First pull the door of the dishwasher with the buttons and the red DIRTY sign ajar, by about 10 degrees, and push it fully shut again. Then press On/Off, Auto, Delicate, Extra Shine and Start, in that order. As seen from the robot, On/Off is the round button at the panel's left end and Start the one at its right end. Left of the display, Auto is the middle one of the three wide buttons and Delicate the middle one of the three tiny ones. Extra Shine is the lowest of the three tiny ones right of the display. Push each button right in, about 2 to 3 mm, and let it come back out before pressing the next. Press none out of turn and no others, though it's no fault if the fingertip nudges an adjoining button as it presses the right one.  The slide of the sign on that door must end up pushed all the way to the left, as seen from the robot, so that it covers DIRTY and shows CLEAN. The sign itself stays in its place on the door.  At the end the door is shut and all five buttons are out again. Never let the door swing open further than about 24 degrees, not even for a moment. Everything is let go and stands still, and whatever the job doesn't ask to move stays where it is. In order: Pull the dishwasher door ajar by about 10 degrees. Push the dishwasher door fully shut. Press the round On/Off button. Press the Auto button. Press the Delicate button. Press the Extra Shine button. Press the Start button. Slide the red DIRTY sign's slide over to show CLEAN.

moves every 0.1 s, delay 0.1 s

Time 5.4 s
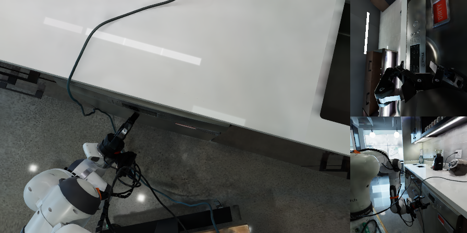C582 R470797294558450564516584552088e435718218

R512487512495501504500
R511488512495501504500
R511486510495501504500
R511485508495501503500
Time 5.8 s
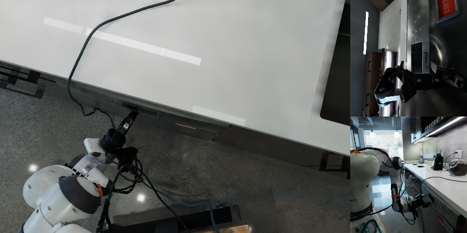C582 R471793297558450564515584552088e436714219

R509483501495502503500
R508482496494502503500
R506484490495502503500
R504485485496502502500
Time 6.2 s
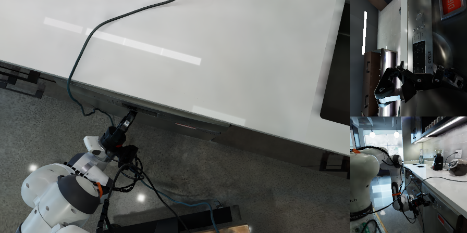C582 R472791299559452565513585551088e436711220

R502485478497502501500
R500486472498502501500
R498487465
R497487459
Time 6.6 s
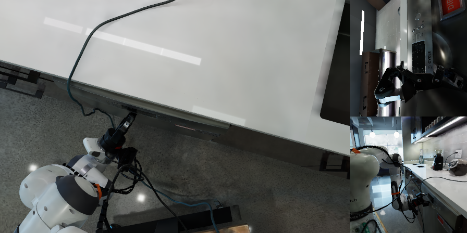C582 R471791297559454566512586549088e435709219

R495489452
R493490448
R493490446
R493490449
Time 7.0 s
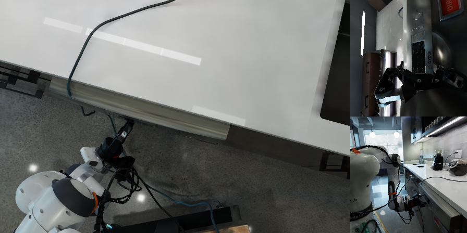C582 R469793288559455567511587549088e434709217

R495489455
R496488461
R498487466
R499486470501502498500
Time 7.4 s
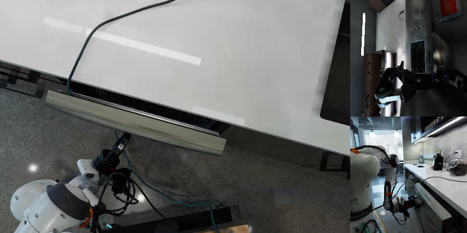C582 R467795279560456567511587547088e431709214

R499486472501502498500
R500485475502502498500
R500485475502503498500
R500485475502503498500
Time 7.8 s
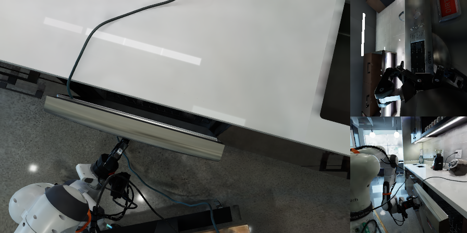C582 R466796276560457568510588547088e431709213

R500485475502503498500
R500485474502503498500
R500484476502502498500
R501483479502502498500
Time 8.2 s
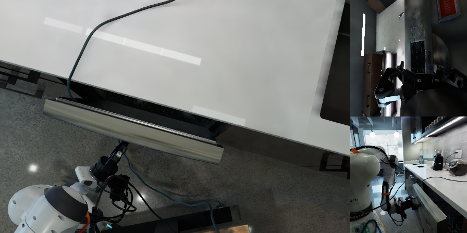C582 R465796273560457568510588547088e430709213

R502483481502502497500
R502482483502503497500
R502482483502503497500
R502482483502503498500
R502482483502503498500
R502482483502503498500
R503496487502503498500
R504509491502503498500
R504520489502503498500
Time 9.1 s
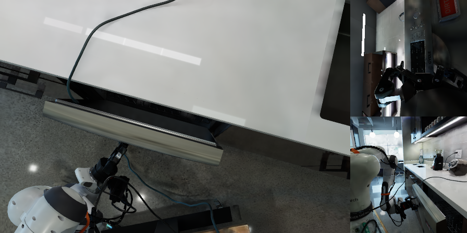C582 R465797272560457568510588547088e430710212

R503530488502503498500
R504528495501502499500
R504523501
R506515512
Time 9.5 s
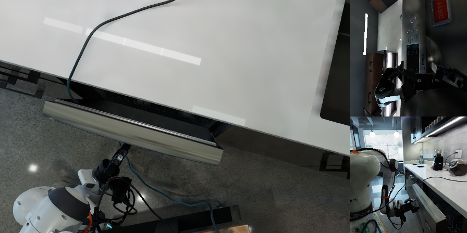C582 R466802271559454567513587548088e430717212

R509510522500503502500
R512507532499503503500
R514505539498503503500
R515505544497503503500
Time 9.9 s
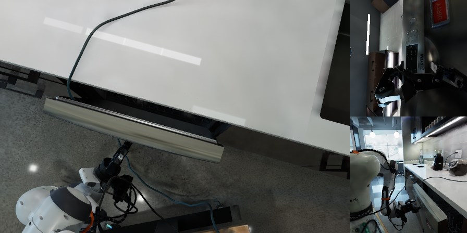C582 R466802273558451565514585551088e430720212

R516505547496502503500
R516505548496502504500
R516506547495502504500
R515507544494502504500
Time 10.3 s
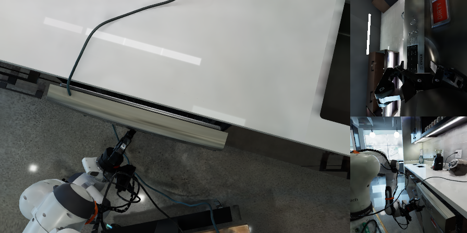C582 R469800282558449564515584553088e432720214

R514508540494502504500
R512510535494502504500
R511511531494502505500
R510511527494502505500
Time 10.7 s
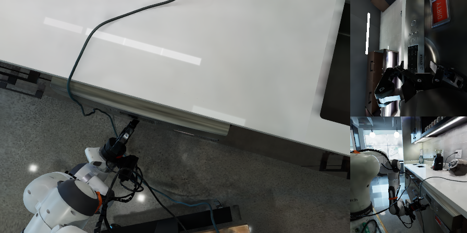C582 R471799290557449564515583553088e434720216

R510512525494502504500
R508512521493502504500
R508512521493502504500
R508512521494502504500
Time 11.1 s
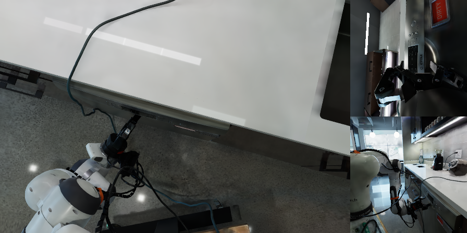C582 R472798293558449564515583553088e435720218

R508512520494502504500
R509512522494502504500
R509512522494502504500
R508513520494501504500
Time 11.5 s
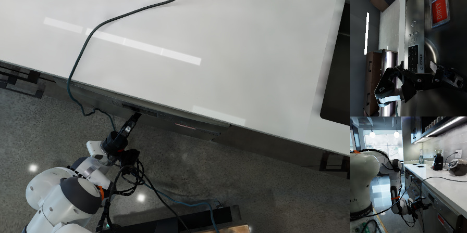C582 R472798295558449564515584553088e435720218

R508513519494501504500
R508513519494501504500
R508513519494501504500
R508513519494501504500
R508513519494501504500
R508513519494501504500
R508513519494501504500
R504513505494501504460
R500513490494501504460
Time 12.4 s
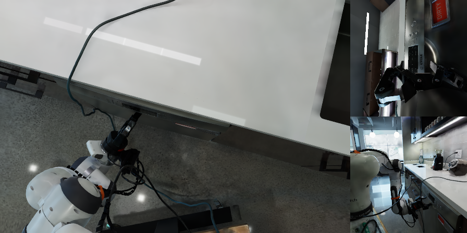C582 R472798295558449564515584553086e435720218

R498512484494502504460
R495509469495502503460
R493505458496502502460
R494500457498502502460
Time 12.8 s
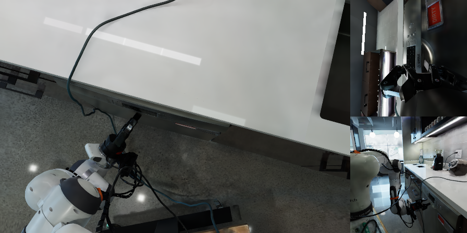C582 R470801292559453565513586550051e435720217

R483494472494502503460
R473488490491502504464
R475485499490503504473
R472483509487503504483
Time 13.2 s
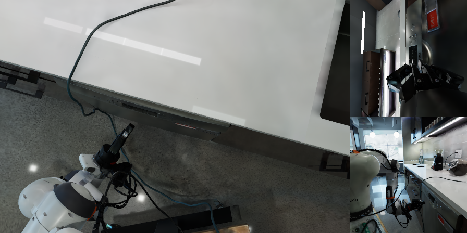C582 R464802285559455567512587548012e432718214

R469484514485503505493
R474488514485502504500
R472489516484502504500
R470490519483501504500
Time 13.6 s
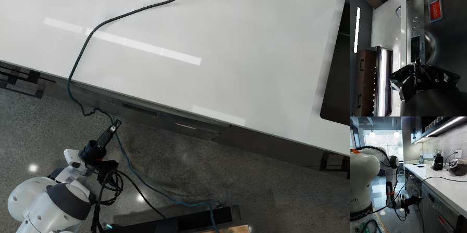C582 R454798289561462569511591540000e431710214

R474492517484501504500
R472491520488501504500
R472491521491501503500
R473494521493501502500
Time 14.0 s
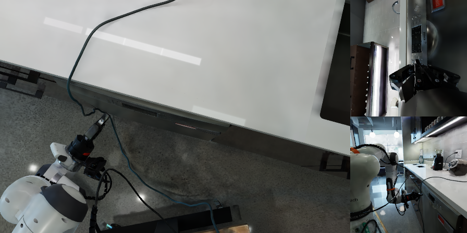C582 R445794294562470573509594532000e431704214

R478497522494501502500
R483500522494501502500
R490502517495501501500
R496504513495501501500
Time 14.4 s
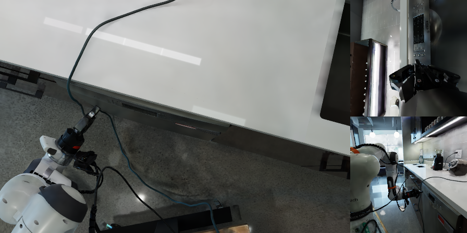C582 R438791299562471573508595530000e431703214

R500506509495501501500
R502507507495501501500
R502507506495501501500
R503507510496501501500
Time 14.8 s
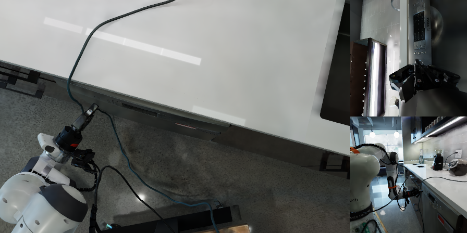C582 R437791301562472573508595530000e431703214

R504505513497501501500
R505503514
R504503514
R503503512
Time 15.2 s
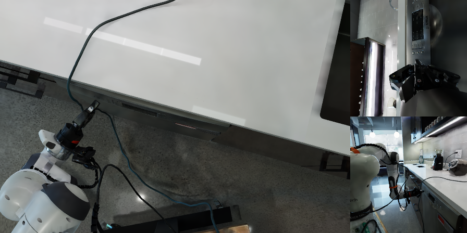C582 R438792304563474573507596528000e432704215

R502503511
R502503510
R502503511
R502503510
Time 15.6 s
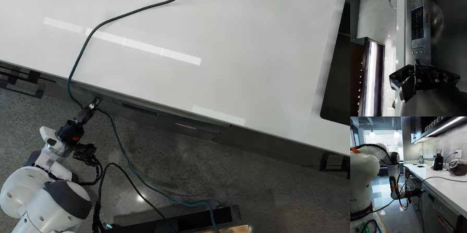C582 R438792306563474573507596527000e433704216

R502503510
R502503510
R502503510
R502503510
R502503510
R502503510
R502503510
R502503510
R499502495
R496502481
R494501472
R509500469
R527497469
R529494476
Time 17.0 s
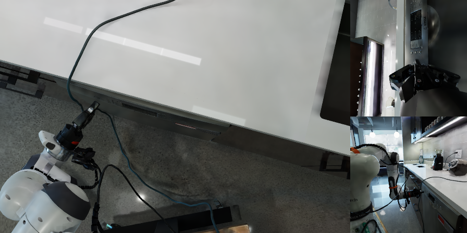C582 R437794302562476574507596526000e432704215

R538491479
R543488480
R536487483
R533487488
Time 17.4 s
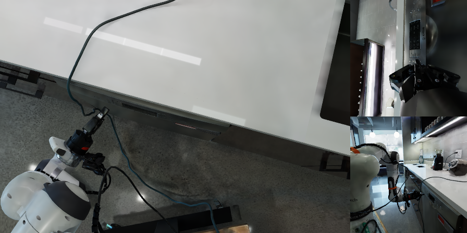C582 R446796298562474574509596526000e433702216

R529488494
R522489496
R516490496
R510492495
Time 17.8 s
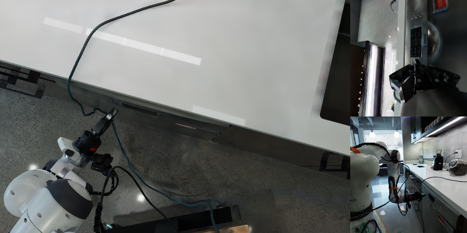C582 R453794298562473573510596527000e434700217

R506493495
R506494499
R507494503
R507494506
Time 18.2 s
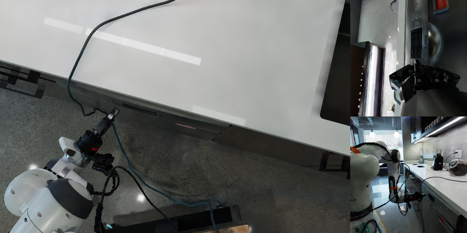C582 R454794298563473573509596527000e435699218

R508496509
R507497509
R506498509
R505498509
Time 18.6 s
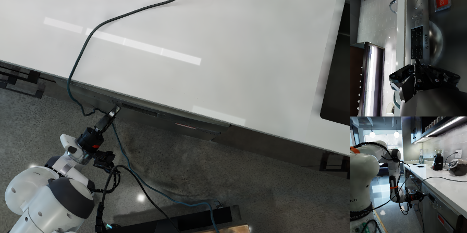C582 R455793300563474573508596527000e435699218

R504498509
R505498511
R505498513
R506498516
R507498518
R503498504
R499498489
R496498475
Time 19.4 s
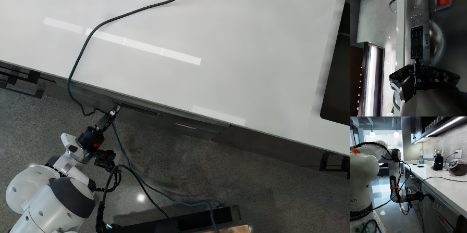C582 R456793301563474573508596527000e435698218

R495498471
R485496479
R477493490
R480491495
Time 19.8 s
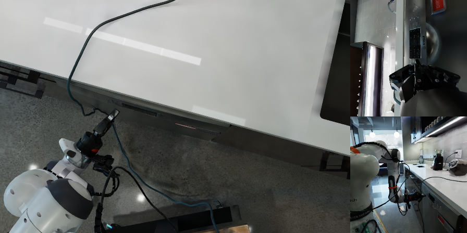C582 R453795297562476575507596525000e435698217

R483492503
R486493508501503498500
R490495507500503498500
R494497504500503498500
